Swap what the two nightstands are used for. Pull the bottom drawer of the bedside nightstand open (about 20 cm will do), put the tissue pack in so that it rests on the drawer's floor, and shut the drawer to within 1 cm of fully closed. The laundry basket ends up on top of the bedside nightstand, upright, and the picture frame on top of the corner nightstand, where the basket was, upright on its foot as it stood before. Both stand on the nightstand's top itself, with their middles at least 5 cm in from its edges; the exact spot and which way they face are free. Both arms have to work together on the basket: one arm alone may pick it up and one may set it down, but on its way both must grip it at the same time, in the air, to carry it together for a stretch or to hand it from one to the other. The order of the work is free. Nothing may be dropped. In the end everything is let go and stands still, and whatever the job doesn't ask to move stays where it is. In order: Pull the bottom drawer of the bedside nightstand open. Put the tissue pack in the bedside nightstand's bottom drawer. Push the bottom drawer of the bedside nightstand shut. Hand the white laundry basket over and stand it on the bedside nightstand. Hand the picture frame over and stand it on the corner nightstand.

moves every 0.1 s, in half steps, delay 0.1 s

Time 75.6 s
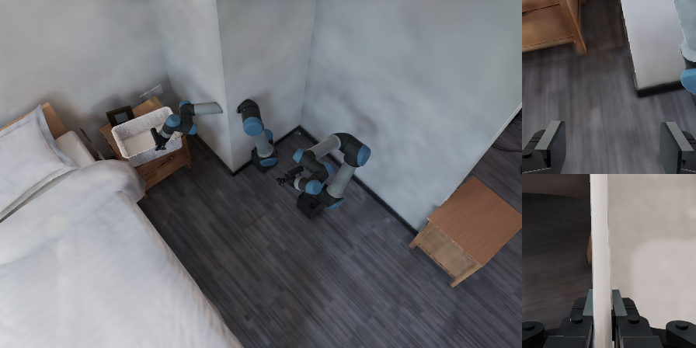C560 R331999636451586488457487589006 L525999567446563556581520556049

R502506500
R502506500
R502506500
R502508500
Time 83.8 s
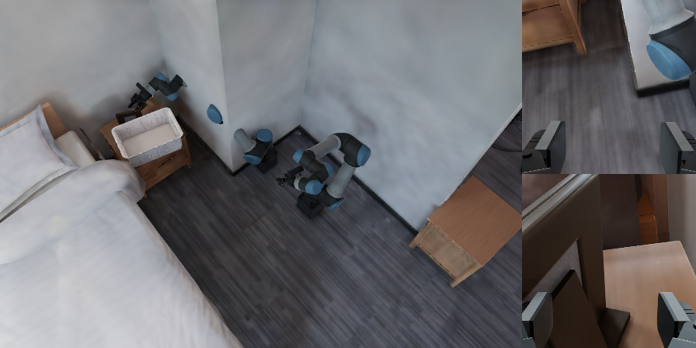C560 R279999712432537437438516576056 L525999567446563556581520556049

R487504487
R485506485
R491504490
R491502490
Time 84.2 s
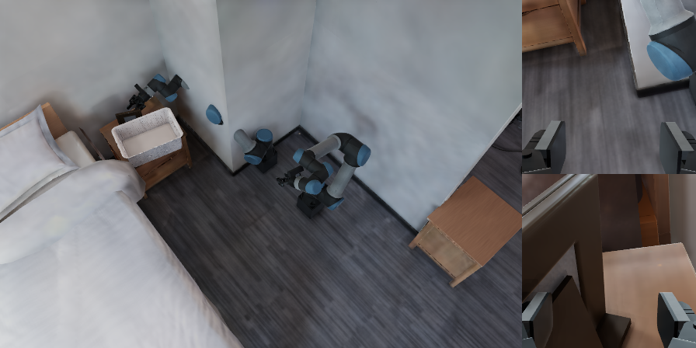C560 R277999710432537437438516576056 L525999567446563556581520556049

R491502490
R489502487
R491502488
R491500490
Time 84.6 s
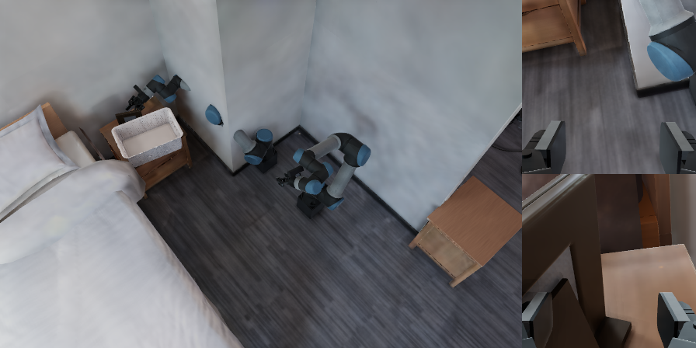C560 R276999709432537437438516576056 L525999567446563556581520556049

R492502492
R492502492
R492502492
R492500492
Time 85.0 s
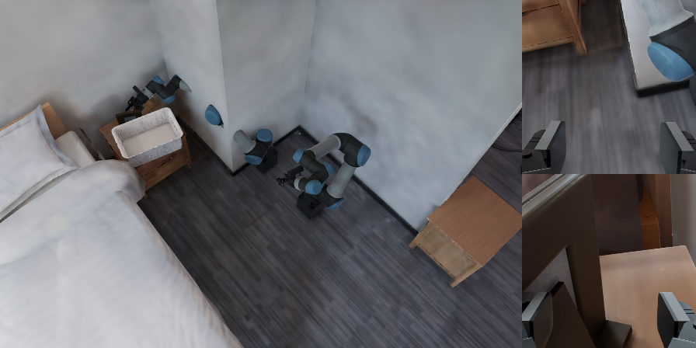C560 R274999707432537437438516576056 L525999567446563556581520556049

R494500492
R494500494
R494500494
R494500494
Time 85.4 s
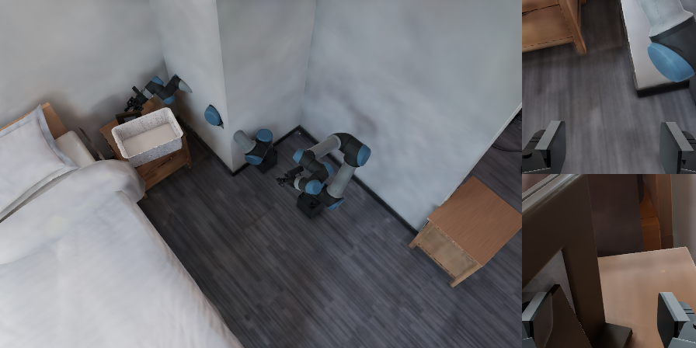C560 R273999707432537437438516576056 L525999567446563556581520556049

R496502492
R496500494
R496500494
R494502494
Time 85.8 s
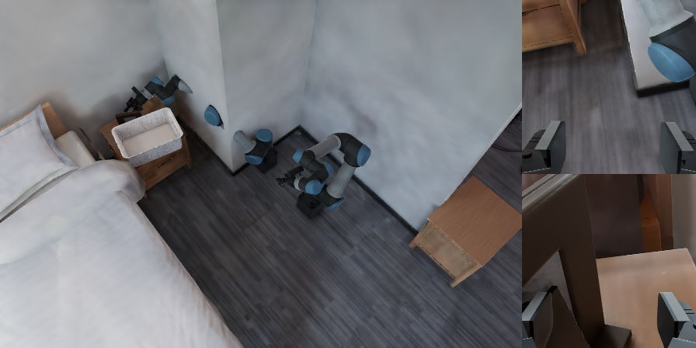C560 R273999706432537437438516576056 L525999567446563556581520556049

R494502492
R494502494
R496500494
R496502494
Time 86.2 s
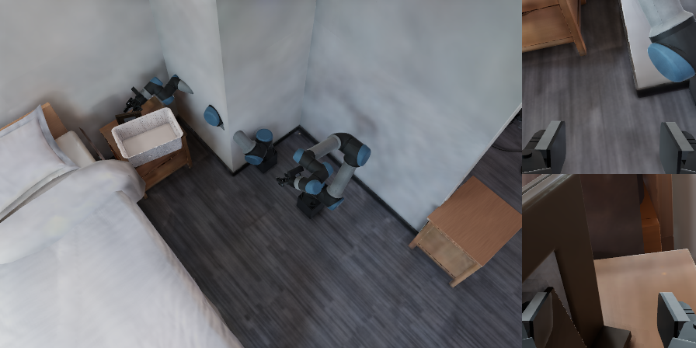C560 R272999706432537437438516576056 L525999567446563556581520556049

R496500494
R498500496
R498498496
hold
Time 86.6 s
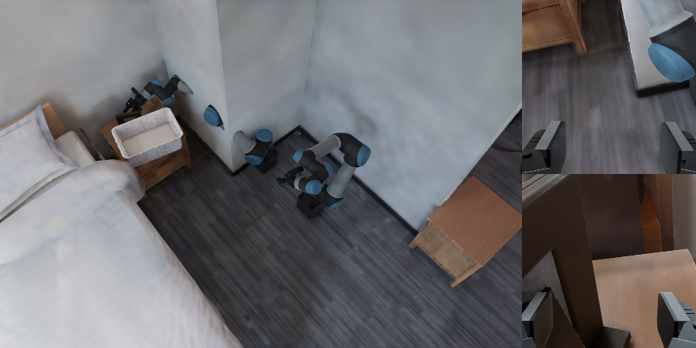C560 R272999705432537437438516576056 L525999567446563556581520556049

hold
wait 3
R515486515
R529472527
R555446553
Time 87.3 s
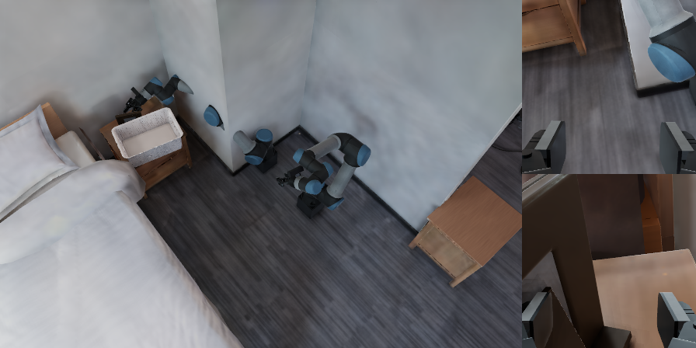C560 R273999706432537437437516576056 L525999567446563556581520556049

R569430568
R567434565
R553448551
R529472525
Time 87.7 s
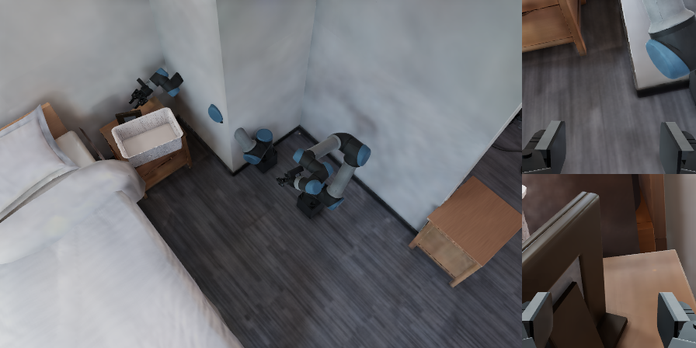C560 R283999716432537437437516576056 L525999567446563556581520556049

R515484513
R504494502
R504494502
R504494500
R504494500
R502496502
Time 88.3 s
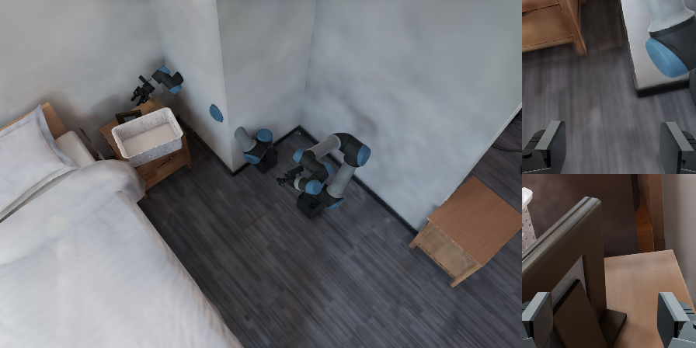C560 R286999719432537437437516576056 L525999567446563556581520556049

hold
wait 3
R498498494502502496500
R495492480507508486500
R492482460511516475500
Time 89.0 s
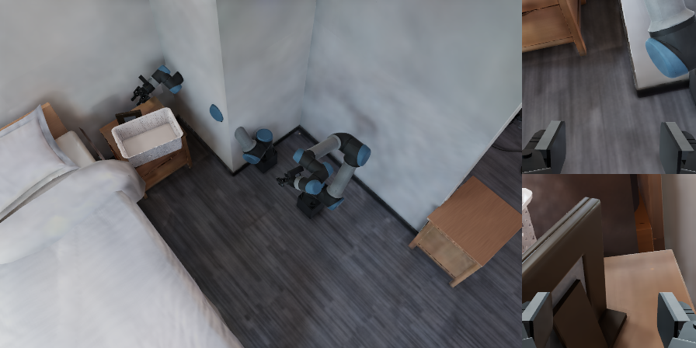C560 R286999719432539438438516577056 L525999567446563556581520556049

R495472444516524465500
R505464436520528461500
R519458437522530461500
R531454444522528465500
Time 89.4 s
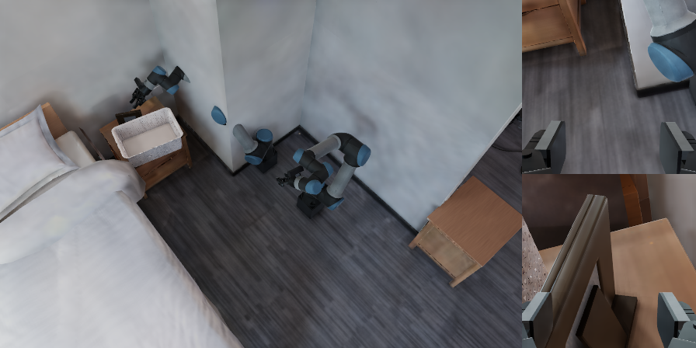C560 R285999709435559453455520587056 L525999567446563556581520556049

R534458456519524473500
R527468471515516483500
R515484487506508492500
R504492494
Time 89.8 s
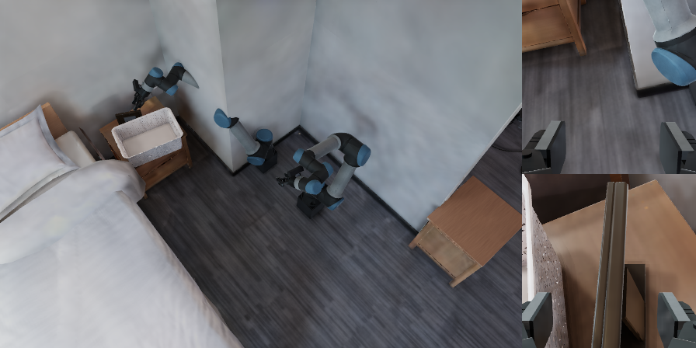C560 R291999702440573469470516594056 L525999567446563556581520556049

R500498496
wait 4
R498504498
R496510498
R492520498502500500493
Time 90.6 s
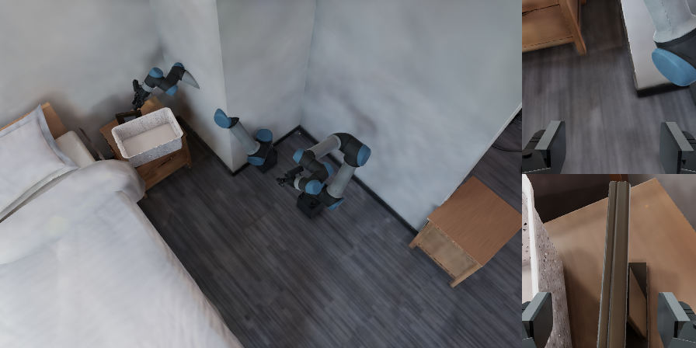C560 R291999702440574469471516594056 L525999567446563556581520556049

R490528497500500500493
R488534495500500500489
R488538495500500500495
R488538495500500500492
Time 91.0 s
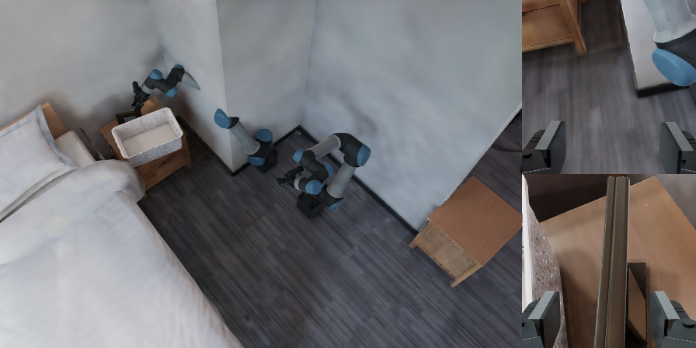C560 R289999701439573469471515594046 L525999567446563556581520556049

R488538495
R490530495
R488528495
R488528495
